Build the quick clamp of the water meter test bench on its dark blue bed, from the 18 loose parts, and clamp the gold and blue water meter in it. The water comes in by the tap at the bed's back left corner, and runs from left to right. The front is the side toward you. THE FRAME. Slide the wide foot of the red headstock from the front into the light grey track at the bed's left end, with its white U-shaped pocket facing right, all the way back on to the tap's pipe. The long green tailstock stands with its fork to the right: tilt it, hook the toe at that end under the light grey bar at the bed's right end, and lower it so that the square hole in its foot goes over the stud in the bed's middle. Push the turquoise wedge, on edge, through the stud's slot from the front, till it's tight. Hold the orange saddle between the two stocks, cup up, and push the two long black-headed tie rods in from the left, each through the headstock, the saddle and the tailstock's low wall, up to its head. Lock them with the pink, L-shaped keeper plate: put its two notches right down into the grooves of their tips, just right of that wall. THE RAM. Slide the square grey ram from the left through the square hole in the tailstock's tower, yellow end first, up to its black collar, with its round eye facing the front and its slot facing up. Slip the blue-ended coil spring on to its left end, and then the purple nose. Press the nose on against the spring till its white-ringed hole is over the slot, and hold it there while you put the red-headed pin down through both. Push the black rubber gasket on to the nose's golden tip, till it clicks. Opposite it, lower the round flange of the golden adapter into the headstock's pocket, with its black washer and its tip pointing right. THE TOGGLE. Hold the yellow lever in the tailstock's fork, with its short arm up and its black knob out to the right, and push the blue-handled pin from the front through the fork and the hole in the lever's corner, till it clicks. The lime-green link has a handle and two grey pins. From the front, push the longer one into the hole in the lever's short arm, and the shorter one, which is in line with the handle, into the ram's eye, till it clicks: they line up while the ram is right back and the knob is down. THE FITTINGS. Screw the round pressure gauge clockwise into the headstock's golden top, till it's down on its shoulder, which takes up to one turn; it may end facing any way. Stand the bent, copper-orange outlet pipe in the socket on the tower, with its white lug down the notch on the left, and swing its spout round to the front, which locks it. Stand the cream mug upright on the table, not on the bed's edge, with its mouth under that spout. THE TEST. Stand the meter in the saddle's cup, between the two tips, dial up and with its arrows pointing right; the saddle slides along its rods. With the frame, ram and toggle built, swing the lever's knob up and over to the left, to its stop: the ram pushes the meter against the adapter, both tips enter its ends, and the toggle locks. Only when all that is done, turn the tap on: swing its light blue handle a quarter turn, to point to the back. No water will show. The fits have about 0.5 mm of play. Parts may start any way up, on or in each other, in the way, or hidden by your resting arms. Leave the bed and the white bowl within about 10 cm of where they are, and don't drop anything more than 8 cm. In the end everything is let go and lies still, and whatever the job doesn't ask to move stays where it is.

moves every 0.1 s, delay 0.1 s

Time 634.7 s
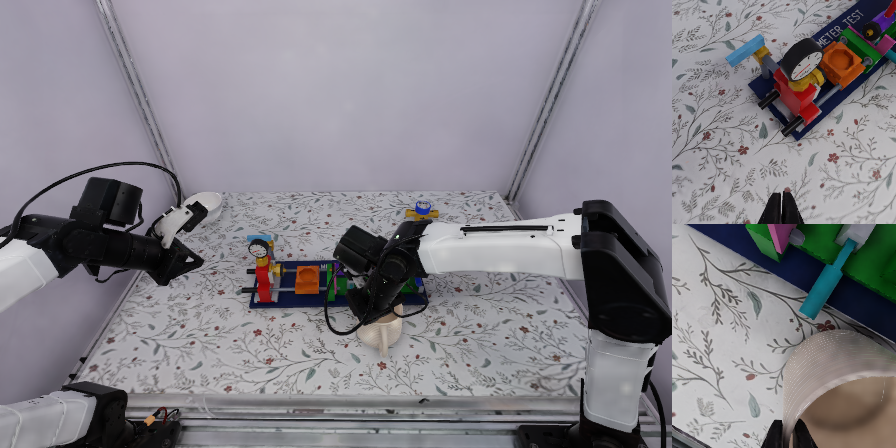C539 R513643349480596519585507552005 L432613360543574551576501435000

hold
hold
hold
R503501499500500499518
R506501497499500498518
R507494495499500498516
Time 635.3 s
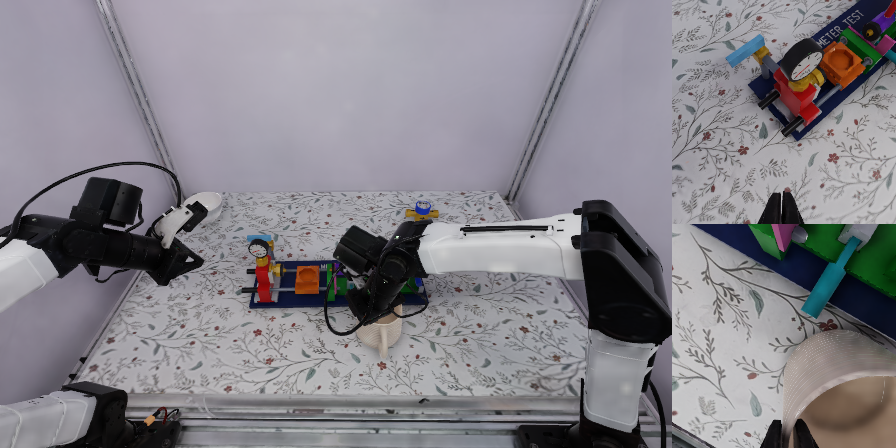C539 R512643349479596519585508552014 L432613360543574551576501435000

R509487492499500497500
R511478490499500497500
R512468489
R510460491
R509458493502500500500
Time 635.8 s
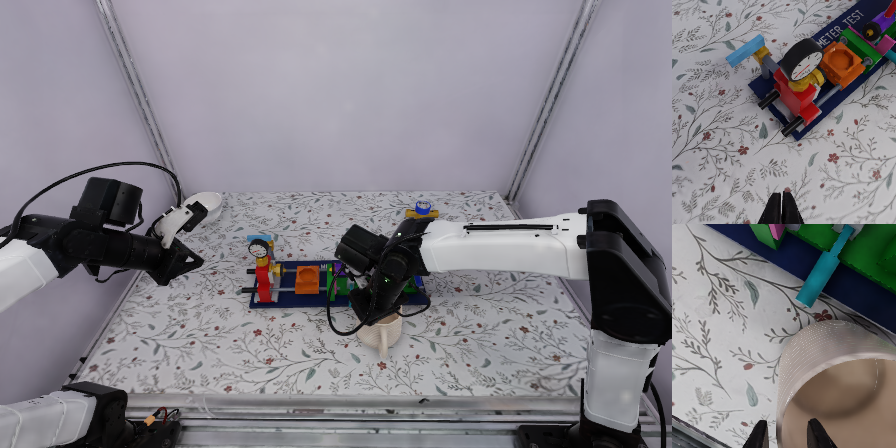C539 R514641348482597517585507552022 L432613360543574551576501435000

R512457505506501500500
R516458516509503500500
R521461528511505501500
R526465537512507501500
R529469540512508501500
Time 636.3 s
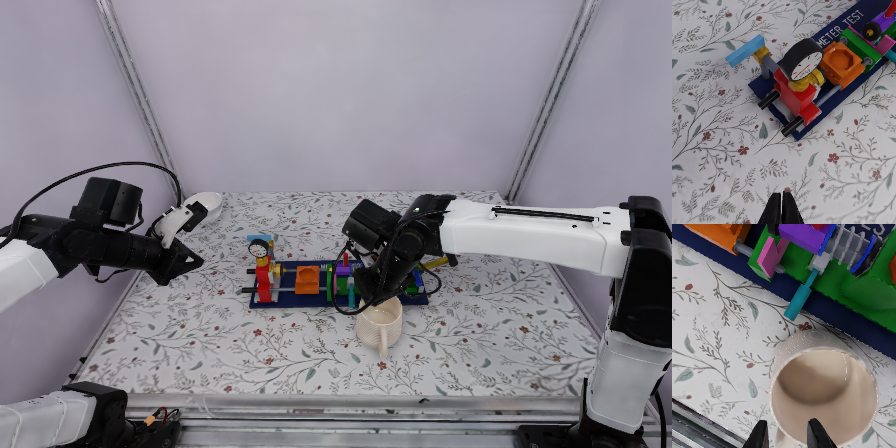C539 R517629353479594525586506550022 L432613360543574551576501435000

R520476528510506500500
R518479528510505501540
R517481531511506501540
R521479538513507502531
R519482532511507502507
